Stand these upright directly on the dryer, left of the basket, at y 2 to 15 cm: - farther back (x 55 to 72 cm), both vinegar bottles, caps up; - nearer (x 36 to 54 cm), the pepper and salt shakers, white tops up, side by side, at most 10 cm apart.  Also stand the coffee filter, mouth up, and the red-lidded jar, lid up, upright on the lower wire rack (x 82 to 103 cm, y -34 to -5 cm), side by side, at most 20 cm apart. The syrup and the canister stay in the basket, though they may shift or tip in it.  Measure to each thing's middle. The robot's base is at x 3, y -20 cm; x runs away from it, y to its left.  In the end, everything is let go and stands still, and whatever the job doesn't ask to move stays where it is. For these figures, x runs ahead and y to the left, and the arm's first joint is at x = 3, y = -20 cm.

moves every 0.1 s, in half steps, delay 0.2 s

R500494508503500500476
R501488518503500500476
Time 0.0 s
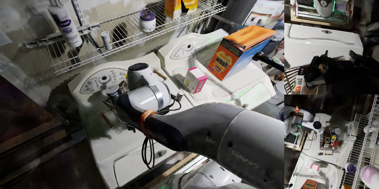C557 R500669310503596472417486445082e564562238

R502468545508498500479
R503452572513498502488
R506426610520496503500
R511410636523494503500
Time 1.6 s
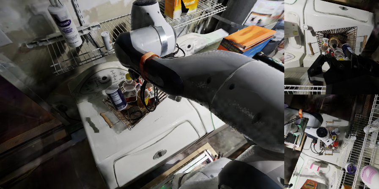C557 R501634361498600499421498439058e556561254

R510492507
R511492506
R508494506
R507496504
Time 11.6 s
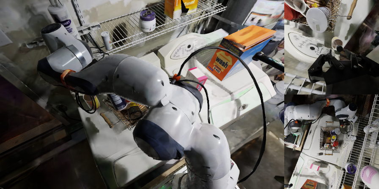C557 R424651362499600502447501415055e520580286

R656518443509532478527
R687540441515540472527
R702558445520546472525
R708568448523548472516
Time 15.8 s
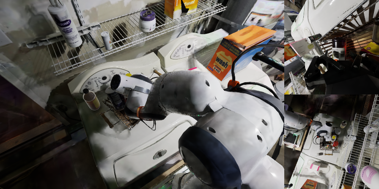C557 R517688371550581532417555491082e543566272

R510534510
R506524506
R503518503
R499512501
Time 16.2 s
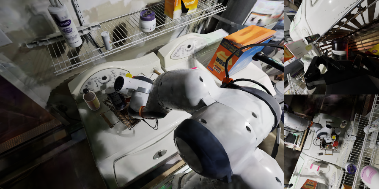C557 R519692372550581532417555491082e542567275

R499510501
R499510501501498504460
R500508500501498504460
R500506497500500503460
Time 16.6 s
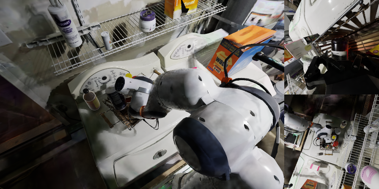C557 R519693373549581532417554491079e542567275

R500504497500500503460
R501502499500500500460
R501502499500500500460
R504488499500500500460
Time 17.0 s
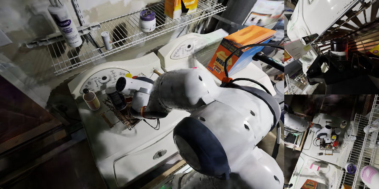C557 R519694373548581532416553490065e542567276

R506476500
R506448497503502500490
R507420496507504502490
R488394476527514502490
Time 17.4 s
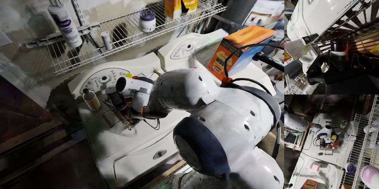C557 R519693373548581533416553490065e543566274

R469376453547522502490
R440362419572530506490
R448386425562522504490
R438378412576526507490
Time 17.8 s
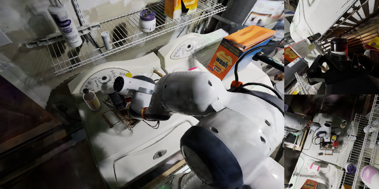C557 R515682370549576542414551507065e545564268

R430368412586528515490
R412352407600530521490
R380346410597522523490
R365346416590518525490
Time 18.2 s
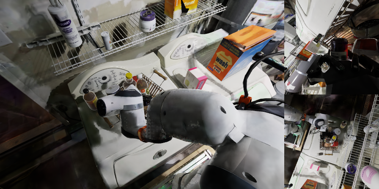C557 R502669357551560562414536536065e547562257

R347358441572512520490
R331370465555510517490
R314398490535508511490
R300426505521510505490
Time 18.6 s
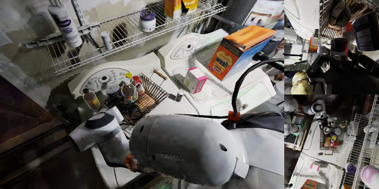C557 R482650344548538579413507549065e542563254

R292468508511510500490
R288502506504512499490
R298552497503512497490
R311588487500512497490
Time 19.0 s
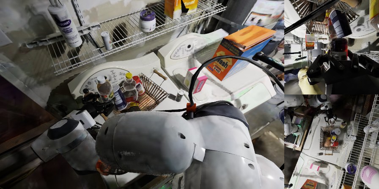C557 R454642344545532583412499548065e527569262

R342626479500512497490
R368646477499512496490
R420650480502512496490
R462642484502512496490
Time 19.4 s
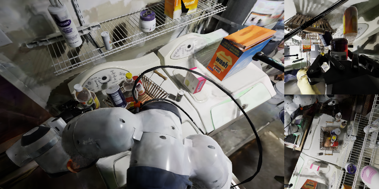C557 R429661341545533583412499548065e505585270

R496614490502512496490
R513586493502510496490
R511550497503508497490
R503526497501506499490
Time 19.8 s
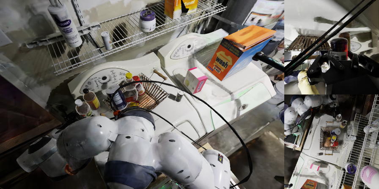C557 R426685339548532582414500551065e493598273

R496502498
R490488498
R490478498
R492476500
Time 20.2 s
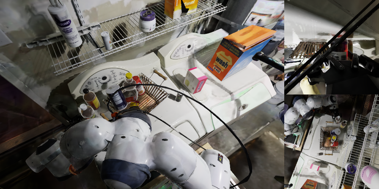C557 R427692338549531581414500552065e491602274

R493478498
R493478498
R496480498
R500484497
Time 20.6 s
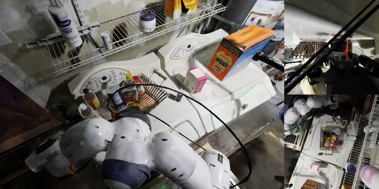C557 R426691339549532581414499552065e491602274

R504490496
R507494496
R506500497
R506502497
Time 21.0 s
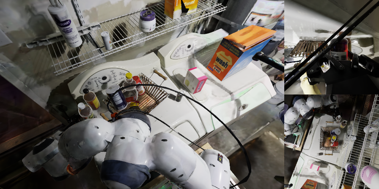C557 R425688339549531581415499552065e491602274

R504504499
R503504497
hold
hold
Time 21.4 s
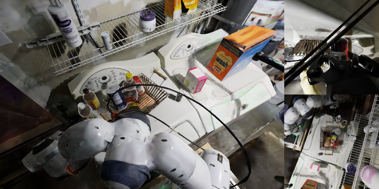C557 R426688338550531581415500553065e491602274

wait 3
R499510499503500500490
R499520499506498500490
R499528499
R497530500506498503490
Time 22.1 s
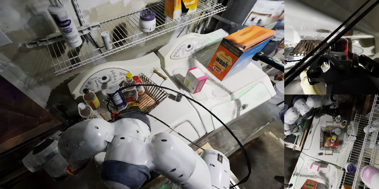C557 R426689338550531581415501553065e491603274

R496522501506500503518
R494512506504498504518
R494508506504498504518
R494510506504498504512
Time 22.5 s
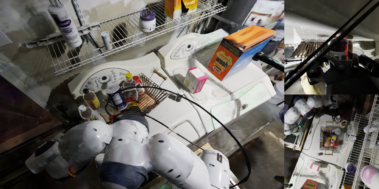C557 R427692337551529581415501553070e490604273

R489508494
R485504484
R468496458
R455486435
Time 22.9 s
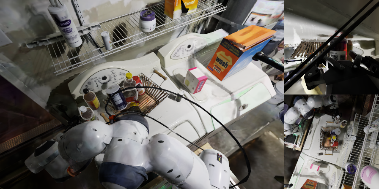C557 R426692337551529581415500553082e489605272

R452478418499500501500
R455476407
R489462413489500497460
R520450425485498493460
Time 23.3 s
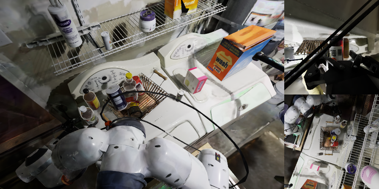C557 R420687327549528583414498552082e488605268

R567424436475496485460
R603398443468492481468
R641382459460486475477
R670374476454482472485
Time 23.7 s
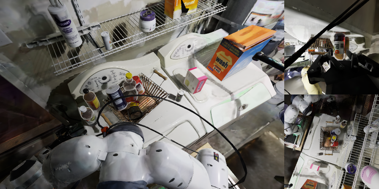C557 R422679315551532580415507552053e492598264

R692388507448476469494
R704408532444470470500
R709432557443466469500
R712450571443464469500
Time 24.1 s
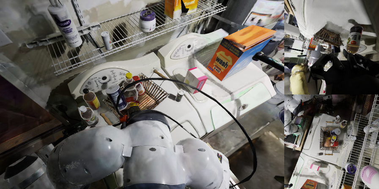C557 R442661313552543574415533541038e511578262

R710478576439458467500
R706500574431454466500
R684538559429448466500
R662570545427446467500
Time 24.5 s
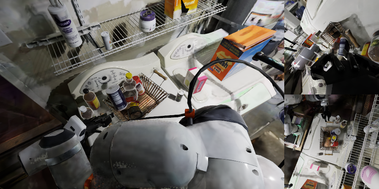C557 R469654326550557566419557513038e537564254

R621596523436448473500
R588612508443452477500
R552598497456462486500
R530578491469472491500
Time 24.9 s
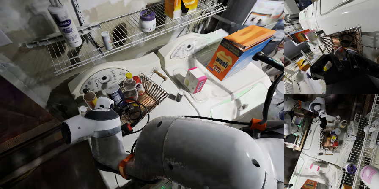C557 R489663334546570555431567473038e551561248

R516548490482482498500
R507530490489490500500
R504520493494494503500
R504516493494496503500
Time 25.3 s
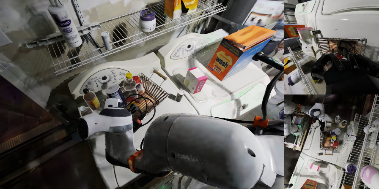C557 R492671333544574552438566459038e552561248

R506516494497496503500
R506516494
R507514496
R506508497
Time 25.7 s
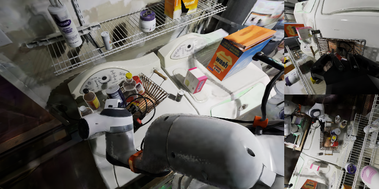C557 R492672333543575551438565457038e552561248

R503500497
R501496499
R501494499
R500494500
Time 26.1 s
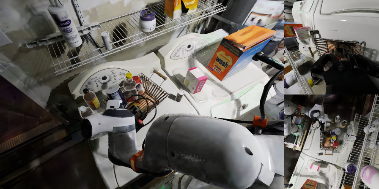C557 R492674333542575551438565456038e553561248

hold
hold
hold
hold
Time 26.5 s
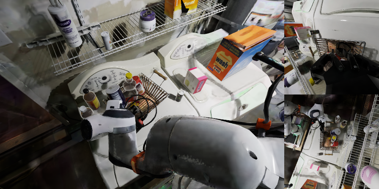C557 R492673333542575551438565456038e553561247

hold
R504510507
R510518513499498499500
R521540530499494499500
R529560547497492497500
R534572556499494499500
R535578557
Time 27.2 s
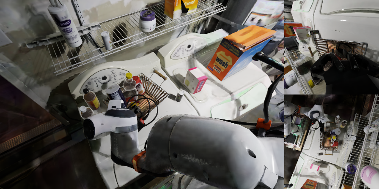C557 R495676335541575552438564455038e552561249

R526566547
R516554537
R505534526
R497520517
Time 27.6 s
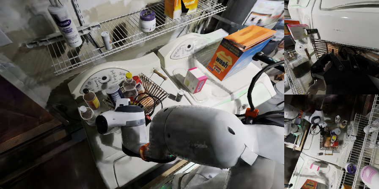C557 R501685341541576551440564452038e550561253

R494510514
R493506513
R493506513504500502462
R493506513504500502462
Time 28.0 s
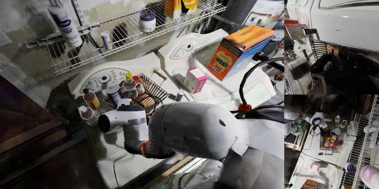C557 R501687342541576550440564452038e549562255

R494506511503500500465
R496506507503502500474
R494504506501500499483
R494502503500500500492
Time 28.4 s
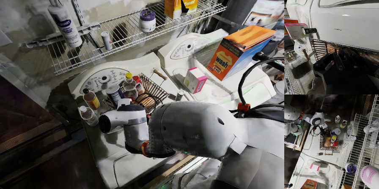C557 R501687343540576552440564453008e548562256

R497502500499500499492
R499502499499500499492
hold
R502502496
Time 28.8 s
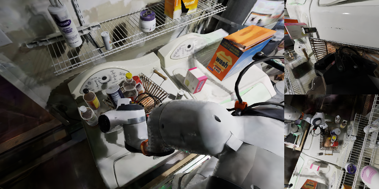C557 R500687344540575552440564453008e548562256

R502500496
R504500496
R504500496
R504500496
R504500496
R501490499
R501478501
R498452504501502501492
R494426508503504503492
R487392507511512517492
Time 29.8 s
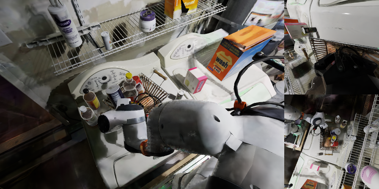C557 R500687344541575552440565453008e548562256

R483366500519520532492
R476334492530534552492
R475310485539546567492
R473296495543558583492
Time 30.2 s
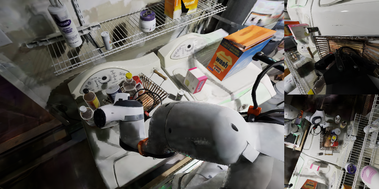C557 R496674346537577553429560462008e554561249

R473294506545562590492
R475306535540566597492
R476320559536566601492
R475342598530566604492
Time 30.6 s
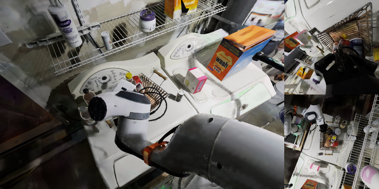C557 R490646346521577560404529497007e565562237

R473356625523566605493
R471370649517564605493
R469380665512562605493
R465386677506560605493
